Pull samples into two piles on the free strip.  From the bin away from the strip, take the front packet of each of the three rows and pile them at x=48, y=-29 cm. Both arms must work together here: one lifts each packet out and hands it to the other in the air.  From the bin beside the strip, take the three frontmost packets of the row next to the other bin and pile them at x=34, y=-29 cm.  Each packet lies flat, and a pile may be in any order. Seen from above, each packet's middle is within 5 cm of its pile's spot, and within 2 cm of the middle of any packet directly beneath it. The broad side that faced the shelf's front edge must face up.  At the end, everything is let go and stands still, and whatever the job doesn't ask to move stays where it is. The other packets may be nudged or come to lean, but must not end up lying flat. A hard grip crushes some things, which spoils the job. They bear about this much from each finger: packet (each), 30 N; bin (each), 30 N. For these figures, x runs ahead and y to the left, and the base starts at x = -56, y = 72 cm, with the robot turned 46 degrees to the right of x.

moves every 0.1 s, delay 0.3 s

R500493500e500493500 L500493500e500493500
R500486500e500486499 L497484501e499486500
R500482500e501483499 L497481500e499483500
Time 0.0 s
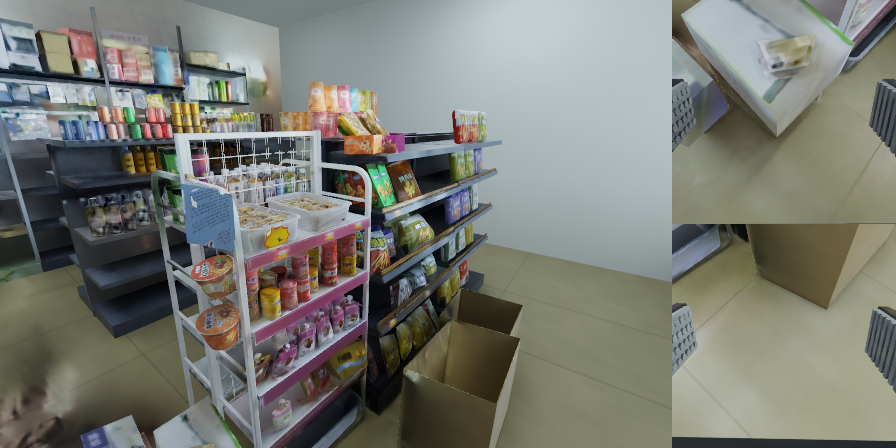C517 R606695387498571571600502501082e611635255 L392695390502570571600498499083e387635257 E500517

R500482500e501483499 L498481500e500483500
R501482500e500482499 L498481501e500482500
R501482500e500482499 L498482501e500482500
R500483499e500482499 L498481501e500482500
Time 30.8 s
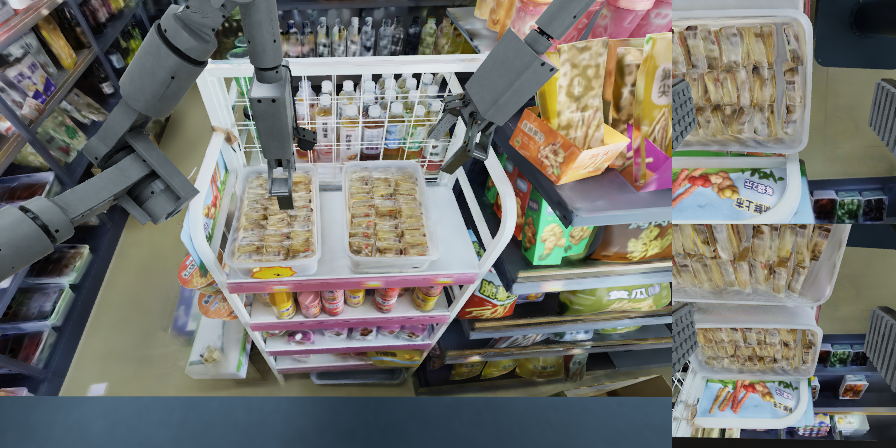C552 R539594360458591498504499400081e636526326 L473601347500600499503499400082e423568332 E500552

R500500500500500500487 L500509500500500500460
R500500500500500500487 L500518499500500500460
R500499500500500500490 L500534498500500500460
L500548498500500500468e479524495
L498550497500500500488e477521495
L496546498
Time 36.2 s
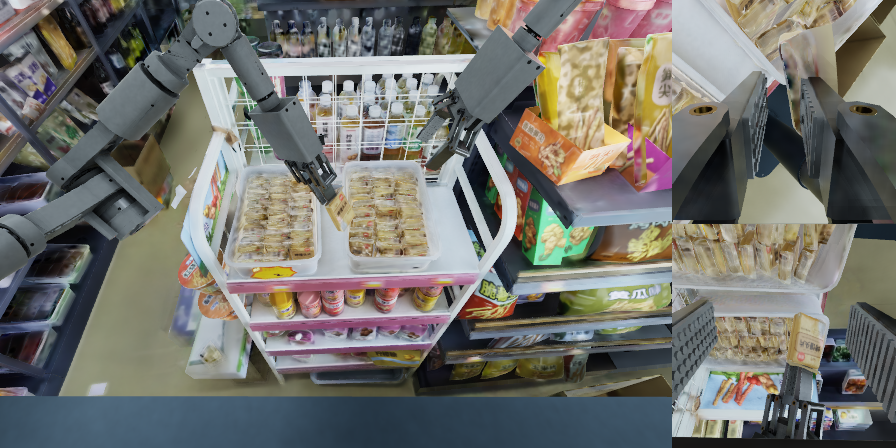C552 R533593362455590499503500400066e633526328 L492614355544589486569456443017e404579332 E500552

R480500500 L516490509491476490500
R482504500 L515491509491478490500e493515490
R486509500 L512493506494485493500e493509494
R489513500 L506496504497490496500
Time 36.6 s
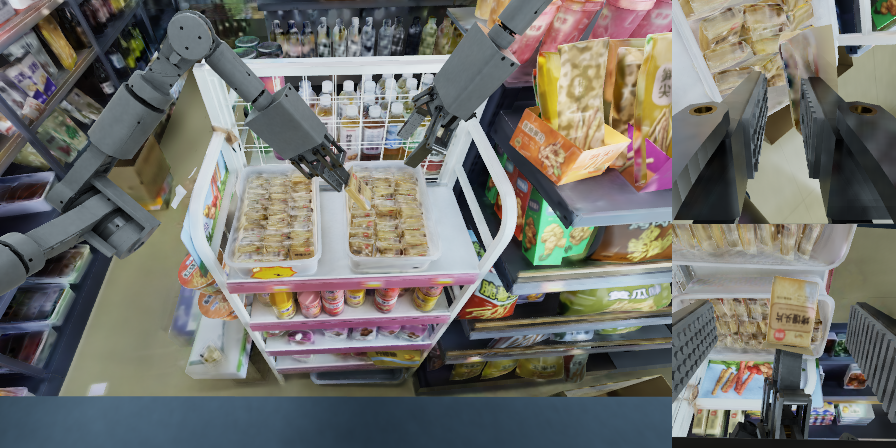C552 R524592362454589499502500400066e626527331 L499609360563578494576438480017e401586328 E500552

R493511499 L503498501498495498500
R495508499
R498504500
Le495497502
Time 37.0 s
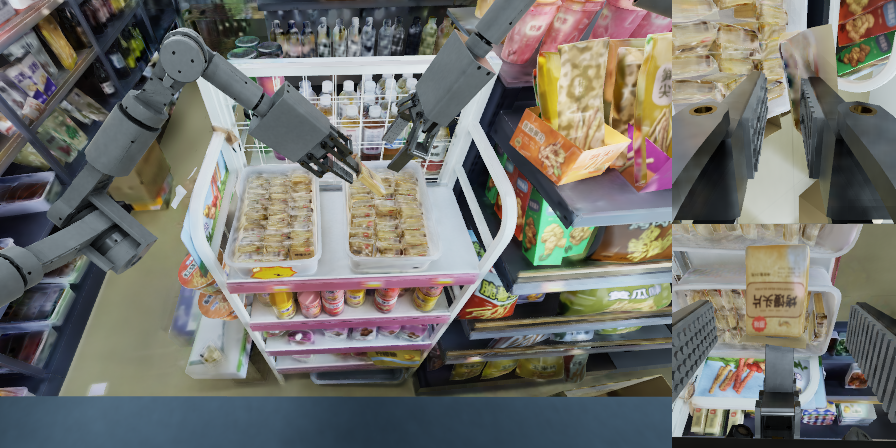C552 R517595363454589500503501400066e622529333 L503606363570571503571430502017e400591325 E500552

Le495497502
hold
hold
hold
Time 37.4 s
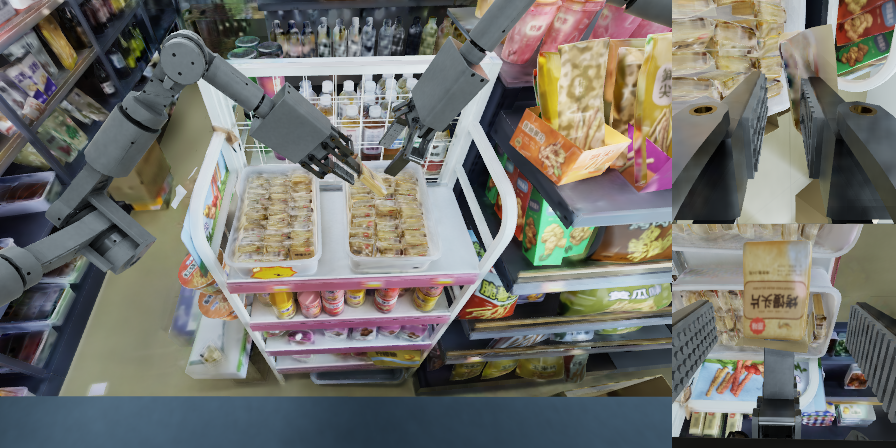C552 R517597362454589499503501400066e621530334 L504606363570571502571430502017e399591325 E500552

hold
R497506501
R494513501
R490521499
R487527499
R488526499
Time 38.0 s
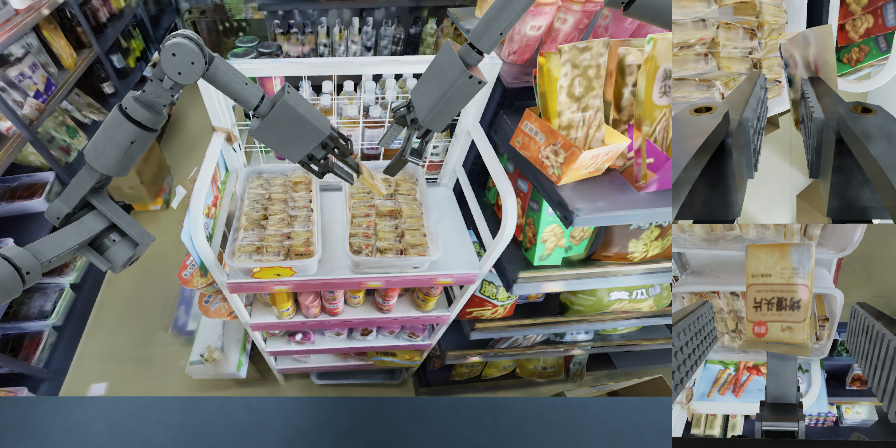C552 R516598363454589500503501400066e621530334 L504606363570571503571430502017e399591326 E500552

R489522499
R492514499
R495508498
R498504499500500501481
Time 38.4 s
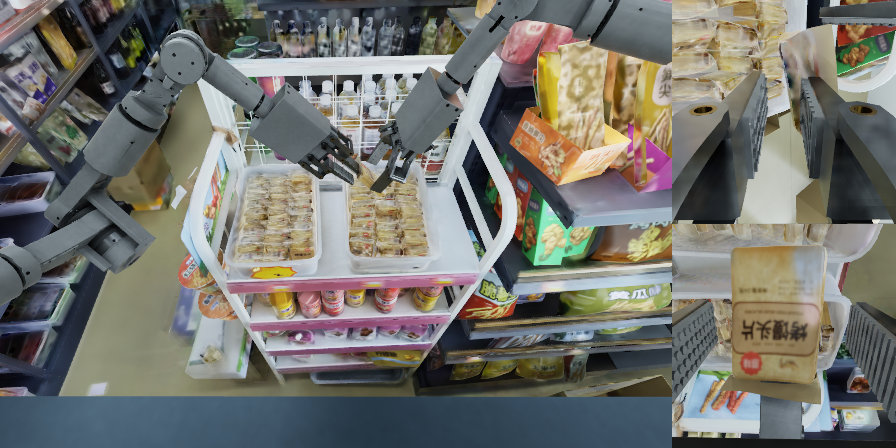C552 R511609363454589500503501400067e616537336 L504606363570571502571430502017e399590326 E500552

R500501500500500501481
R501500500500500500487
hold
hold
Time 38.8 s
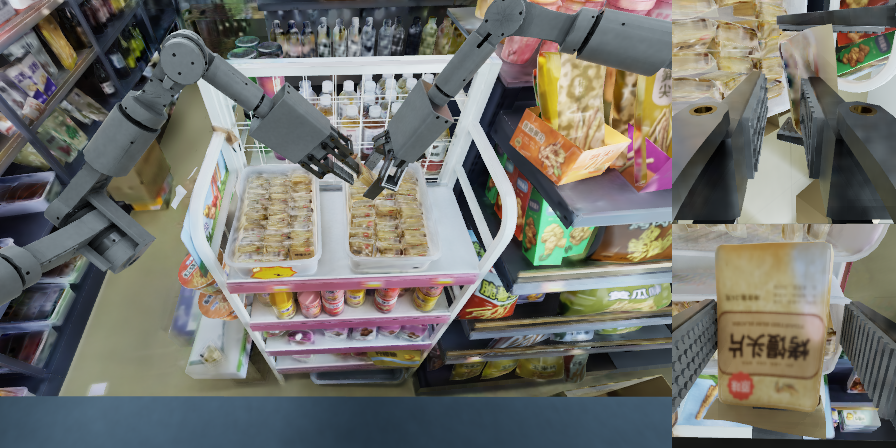C552 R509613363453588499503501400056e615539336 L504606363570571502571430502017e399590326 E500552

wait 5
L500500500500500500512
L500500500500500500512
L500499500500500500509
hold
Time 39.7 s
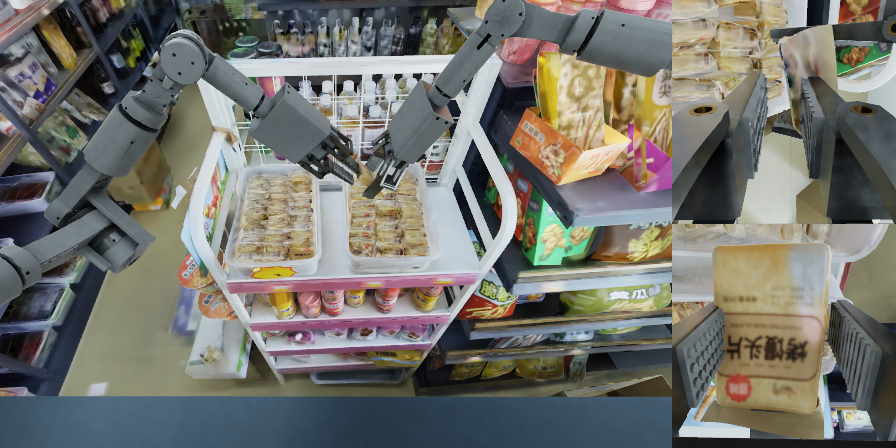C552 R509613363453588499503501400050e615539336 L504606363570571502571430502018e399590326 E500552

hold
hold
hold
R502502500 L498498500
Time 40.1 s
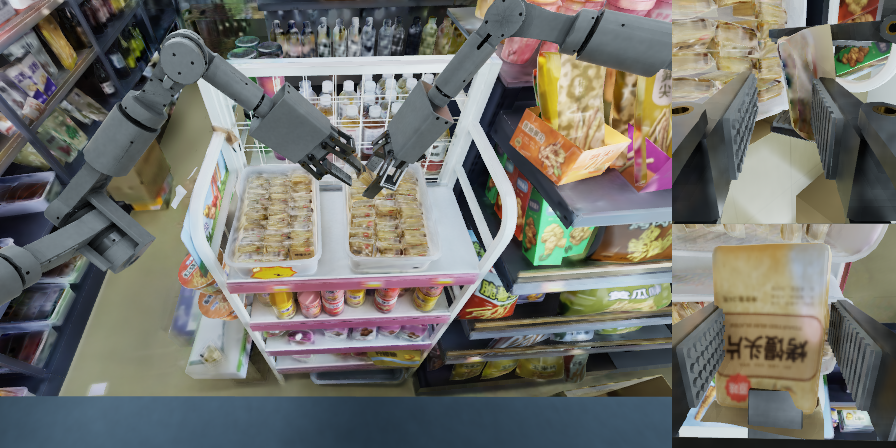C552 R509613363453588499503501400050e615539336 L504606363570571503571430502027e399590326 E500552

R504504500 L496496500
R517510506500500495500 L488489500
R529515511500500491500 L481482499501501500500
R542516520500501485500 L477485498503507503493
R553517527501501479500 L476492495505512505493
R555515530501500477500 L477502493507517507495
R556515530501500477500 L478511491509522510500
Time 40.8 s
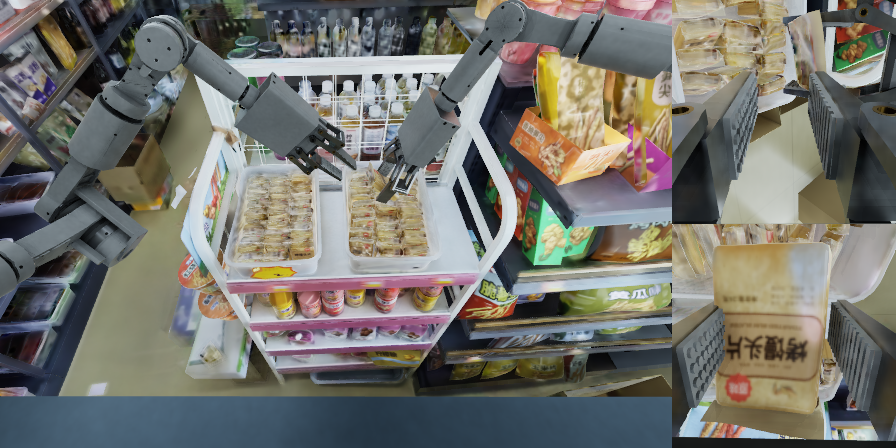C552 R519619366463593499503500400050e615539336 L498601362569572501572431499026e395588327 E500552

R555516531501500476500 L479514491510524511500
R555516530501500476500 L480515490510525511500
R544523527501500481500 L480516490510525511500
R535531523500500485500 L480516490510525511500
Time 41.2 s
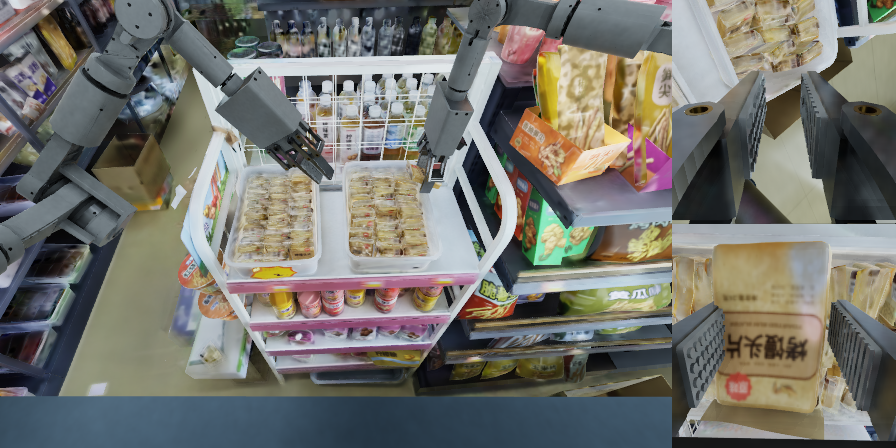C552 R542625377493600500502500400050e608534338 L489602359561579493575439474019e393582331 E500552

R521542515500501492500 L480516490510524511500
R508551507 L480515490510524511500
R503551502 L479516489510525511500
R501548499 L480516489510525511500
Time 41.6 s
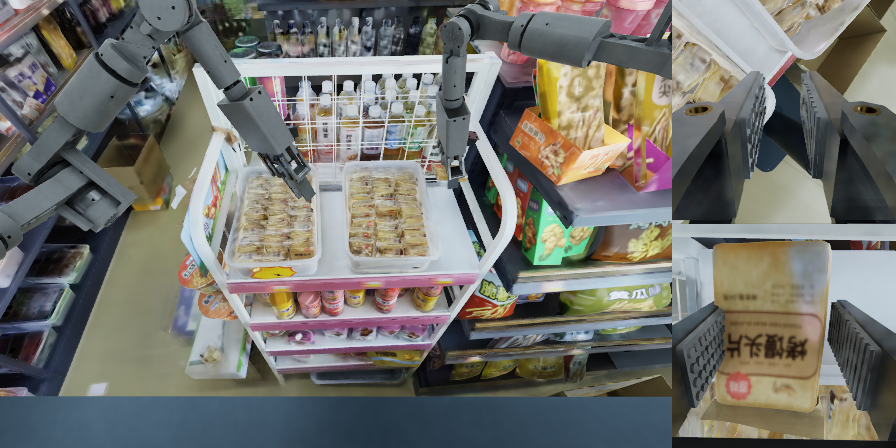C552 R564637391524597501502501400050e593539339 L478611353540591485563461433019e394576334 E500552

R500536498 L480516490510525512500
R500525498 L480516490510525512500
R500515498 L482518491509522510500
R499508498 L484519492507520508500
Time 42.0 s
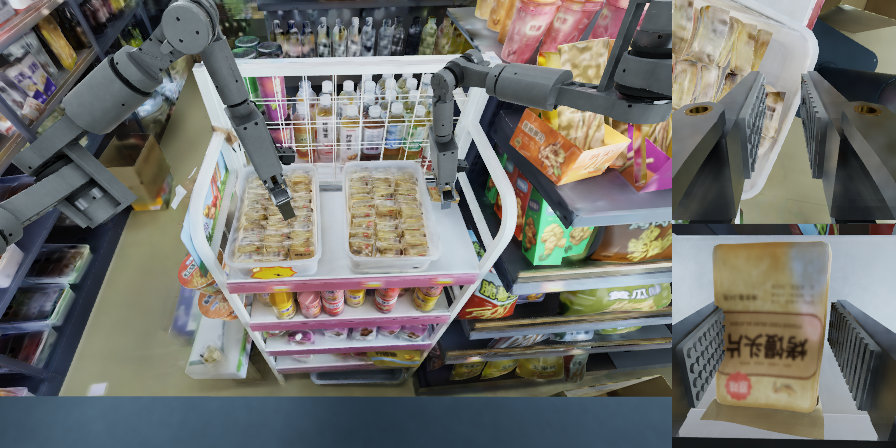C552 R565658392526597501502500400050e587550339 L469618349518598489537483409019e396574335 E500552

R500503500 L489522494504513506500
L494524497503506503500e499516492
L497520498501503501500e499515492
L499516498
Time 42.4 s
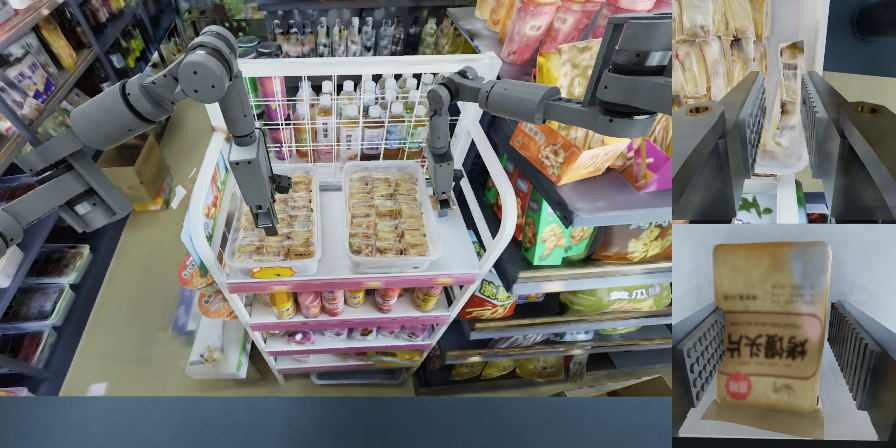C552 R565663392526597501502500400050e585555338 L462626346502600498507498400019e396575334 E500552

L500509499
L500504500
hold
hold
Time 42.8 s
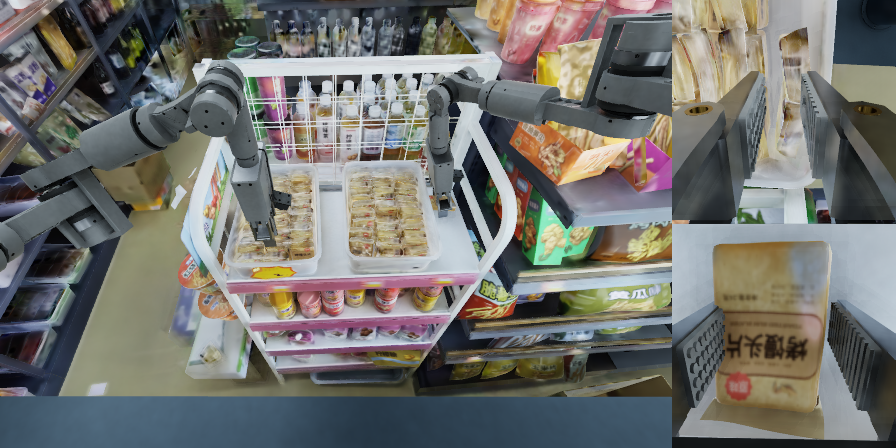C552 R565664392526597501502500400050e584555338 L460633345501600500503500400019e395580332 E500552

hold
hold
R499499500500500499519 L500506500
R500499500500500499519 L500511500
R499499500500500500514 L499517499
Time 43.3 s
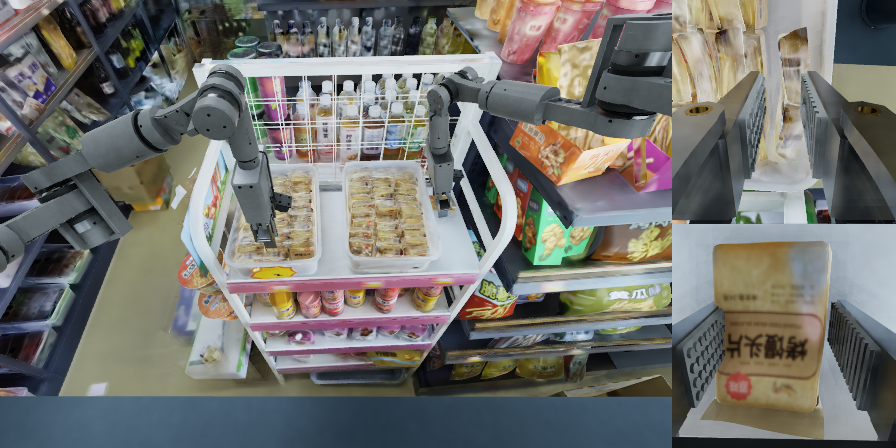C552 R565664392526597501502500400050e584555338 L460634345501600500503500400019e395580331 E500552

L499522499
R500494500 L499519499
R500489500 L499514499
R500474500 L499512499
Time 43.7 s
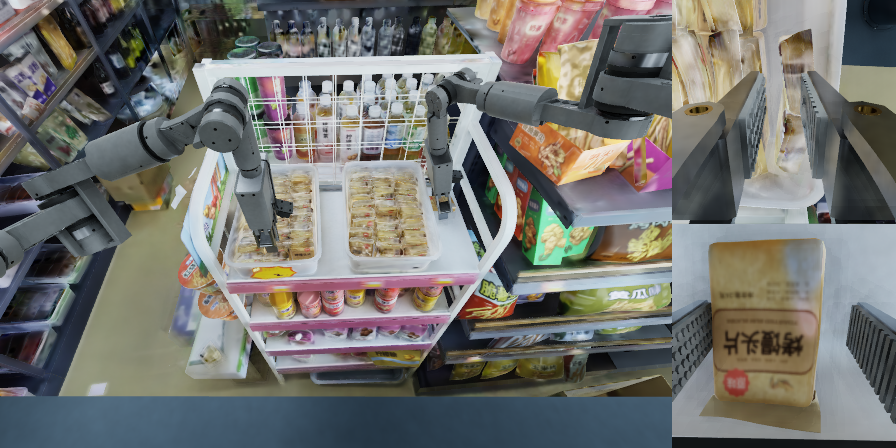C552 R565664391526597501502500400067e584555338 L460640345501600500503500400019e394583330 E500552

R501459500 L500512499
R501448502 L500509500
R500442502 L499506500
R500453503 L500503500500500500496
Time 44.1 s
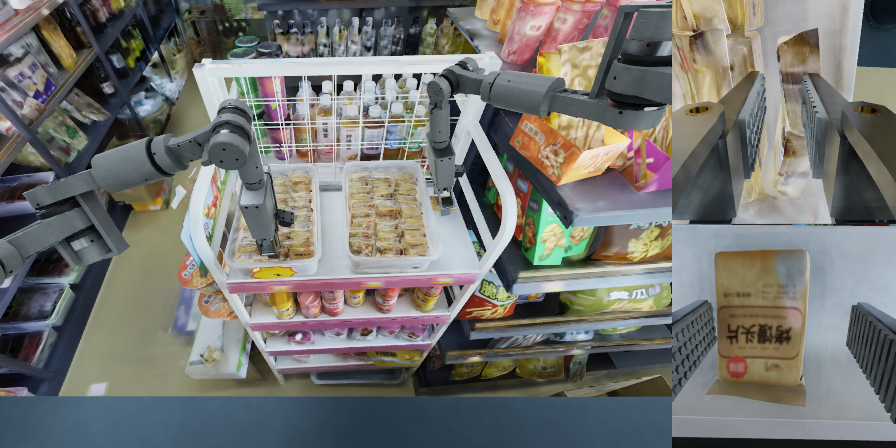C552 R565659390526596500502499400067e586552338 L460645345501600500503500400019e393586328 E500552

R500466503
R500482501
R500495501
hold
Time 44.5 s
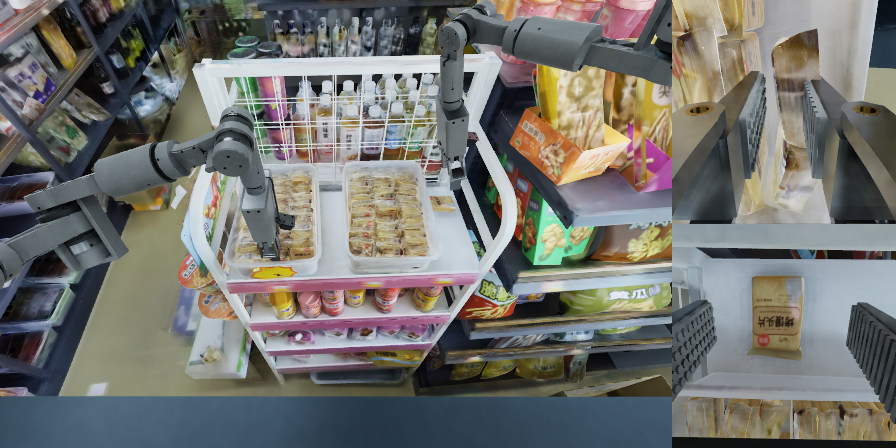C552 R565635391526596501503500400067e591538339 L460648345501600500503500400018e393587328 E500552

hold
R498495498500500501500 L500494500
R497492496500500502500 L500489500
R495485492500500505500 L500472500
R492479489500500507500 L500456500
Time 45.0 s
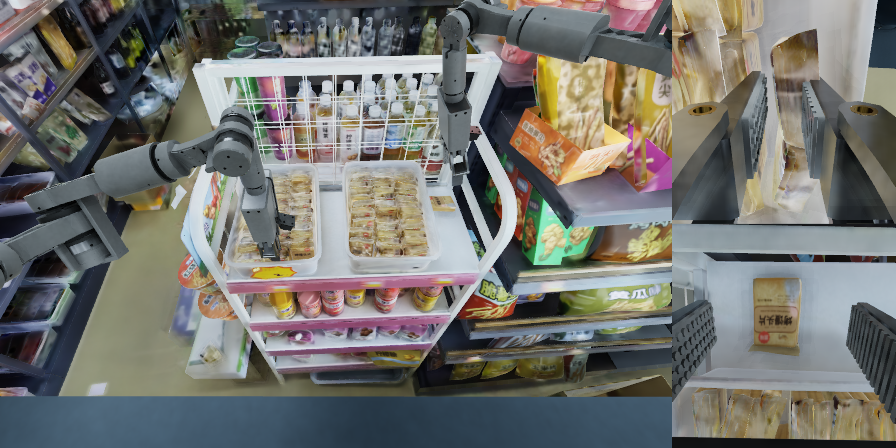C552 R565632391526596501503500400067e592536339 L460648345501600500503500400017e393587328 E500552

R492476489500500507500 L506452503499496498500
R492475488500500507500 L510453505497491496500
R492474488500500508500 L518465508495484493500
R491474487500500508500 L524477511493479490500
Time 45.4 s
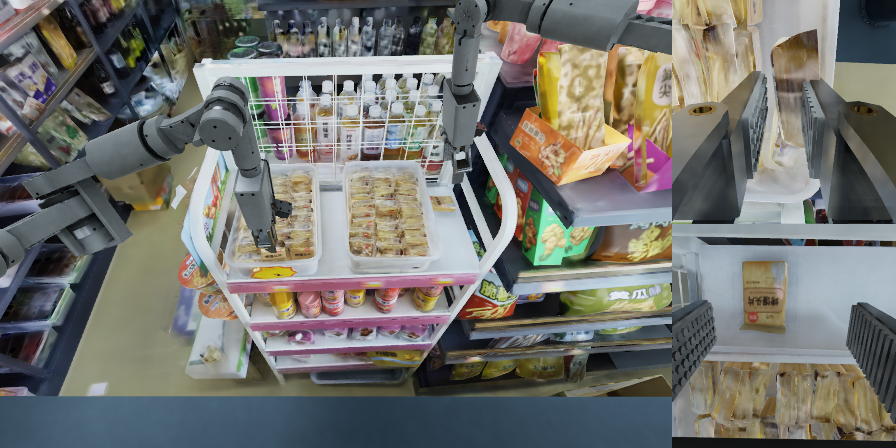C552 R562626387518598500503500400067e600532339 L460635345500600499504499400017e395581331 E500552

R491474487500500507500 L525484510491477489500
R491475487500500508500 L526487511490475489500e507505498
R485477487500500509500 L526488511490475489500e506507497
R479478487500500510500 L527488510490476489500
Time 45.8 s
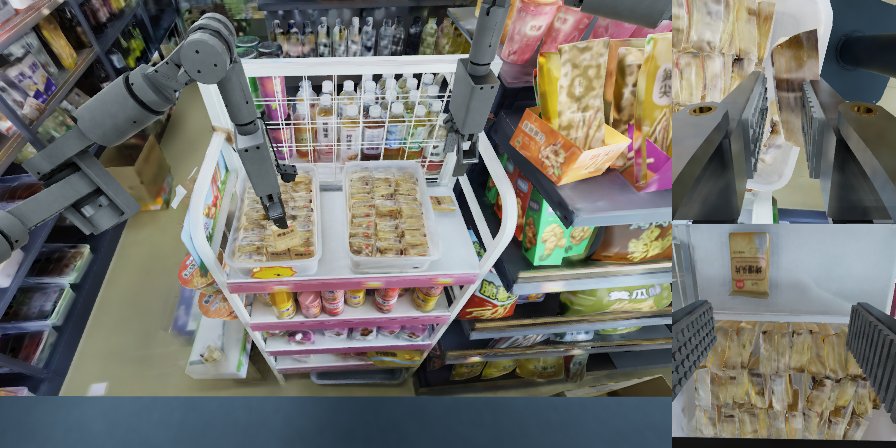C552 R557615381506600500503500400067e609527337 L468622348513599492529488405017e398576334 E500552

R472481486500500511500 L525488511490475489500
R467483485500500512500 L525488511490475489500
R464483485499500513500 L525488510490476489500
R464484485499500513500 L526488510490475489500
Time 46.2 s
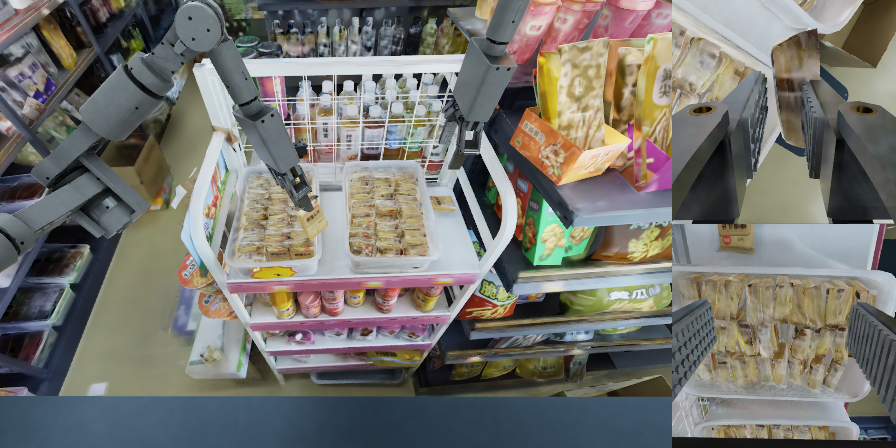C552 R549605375491600500503500400067e616523334 L480616353534593486559467426017e400578333 E500552

R464484484500500513500 L526488511490475489500
R465484484500500513500 L525489511490476489500
R469490487499500510500 L523490510491477489500
R473496489499500508500 L522490509491478490500
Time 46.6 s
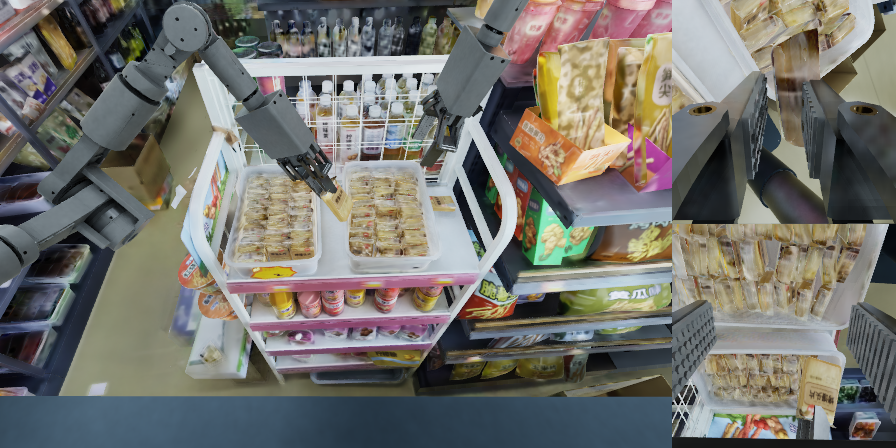C552 R532597368471596500503501400067e619524334 L492611358554583489575447461017e400584330 E500552

R480504493500500505500 L517493506493484493500
R488511496 L511495503496490495500
R493511498 L505498501498495498500e494500500
R495508499 Le491495504
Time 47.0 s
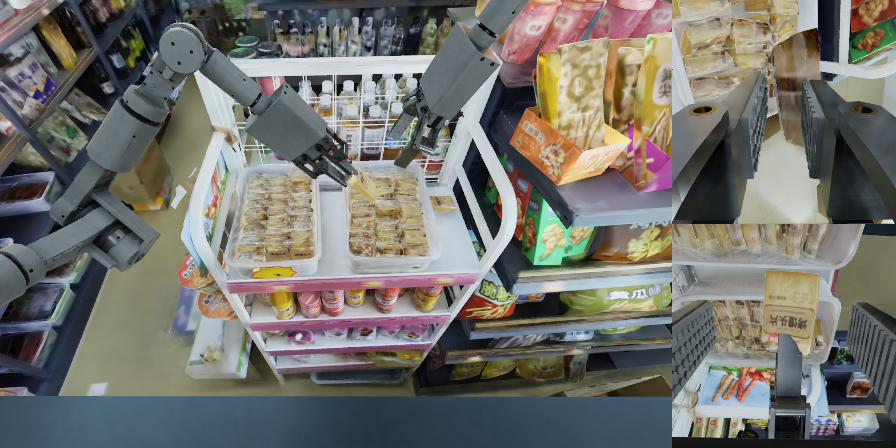C552 R521593364458591500502501400067e621526333 L501607362567574499574433493017e401590326 E500552

R498504500
hold
hold
hold
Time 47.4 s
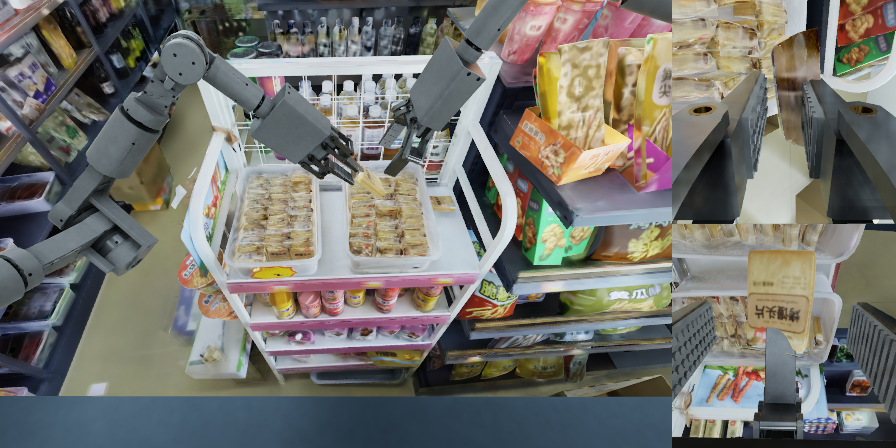C552 R517597363457590500503501400067e619528334 L504606363570571503571430503017e400591325 E500552

R496506500
R493512500
R489520499
R486526499
R487524498
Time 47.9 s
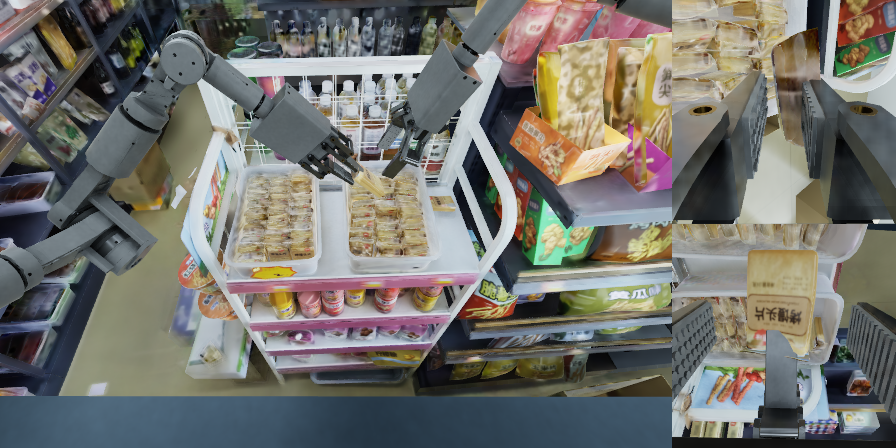C552 R515599363457590500502501400067e618530335 L504606363570571503571430503017e400591325 E500552

R489520498
R493514499
R496509499
R498504500500500501481
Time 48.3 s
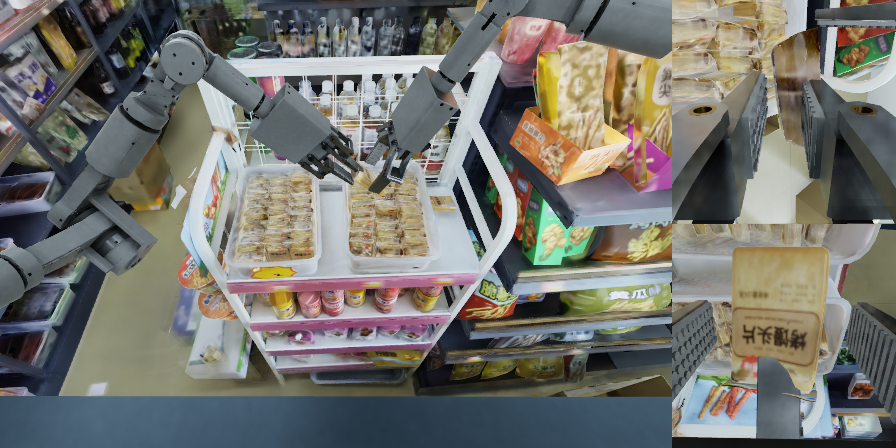C552 R510609363457590500502501400067e614535336 L504606363570571503571430503017e400591325 E500552

R499501500500500501481
R500500500500500500487
hold
hold
